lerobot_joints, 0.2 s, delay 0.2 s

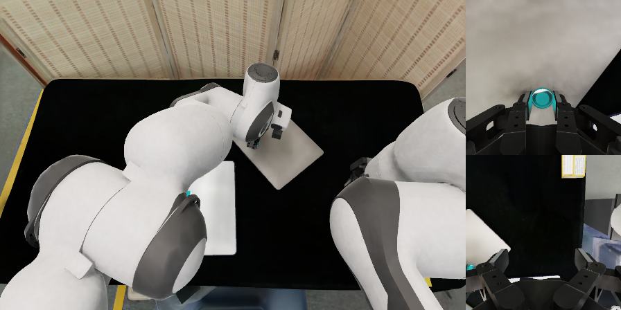R joints 0 -41 0 -155 1 113 45, 325 -247 297, -1 1 -100, -100 1 1, 85. L joints -27 42 0 -94 0 136 34, 607 -65 37, -1 -1 -100, -96 28 1, 26. Camera 183 -19 852, 41 3 -91, 3 -100 -2
{"right_j1.pos": -0.3, "right_j2.pos": -41.4, "right_j3.pos": 0.2, "right_j4.pos": -154.6, "right_j5.pos": 1.1, "right_j6.pos": 112.7, "right_j7.pos": 45.0, "right_grip.pos": 100, "left_j1.pos": -27.3, "left_j2.pos": 42.3, "left_j3.pos": -0.3, "left_j4.pos": -94.3, "left_j5.pos": -0.1, "left_j6.pos": 136.4, "left_j7.pos": 34.4, "left_grip.pos": 31}

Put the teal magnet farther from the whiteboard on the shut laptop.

{"right_j1.pos": -0.3, "right_j2.pos": -41.4, "right_j3.pos": 0.2, "right_j4.pos": -154.6, "right_j5.pos": 1.1, "right_j6.pos": 112.7, "right_j7.pos": 45.0, "right_grip.pos": 100, "left_j1.pos": -27.3, "left_j2.pos": 42.2, "left_j3.pos": -0.3, "left_j4.pos": -94.6, "left_j5.pos": 0.0, "left_j6.pos": 136.4, "left_j7.pos": 34.3, "left_grip.pos": 56}
